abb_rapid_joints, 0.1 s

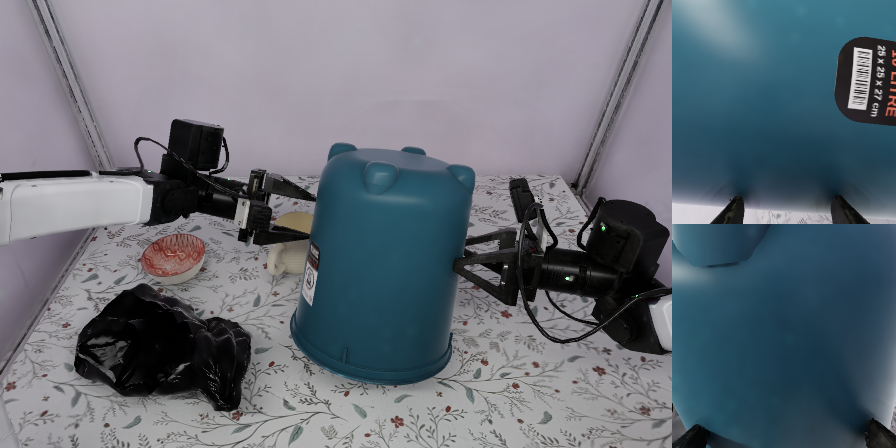R joints 18 77 29 44 -56 24, 274 -159 220, 28 96 -4, 85 -27 -45, 94. L joints -26 106 77 -1 66 87, 343 59 234, -8 -97 -21, -49 23 -84, 52. Camera -172 4 651, 77 2 -64, 1 -100 -1
T_ROB_R: MoveAbsJ [18.4,76.9,28.7,43.9,-56.3,23.9], vmax, fine, tool0;
T_ROB_R: g_MoveTo 94.2;
T_ROB_L: MoveAbsJ [-25.8,106.3,76.6,-0.8,65.7,86.6], vmax, fine, tool0;
T_ROB_L: g_MoveTo 52.0;

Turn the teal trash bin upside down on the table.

T_ROB_R: MoveAbsJ [23.0,76.0,29.1,46.1,-51.1,4.5], vmax, fine, tool0;
T_ROB_L: MoveAbsJ [-27.6,104.6,67.5,17.2,69.4,95.0], vmax, fine, tool0;
T_ROB_L: g_MoveTo 51.7;
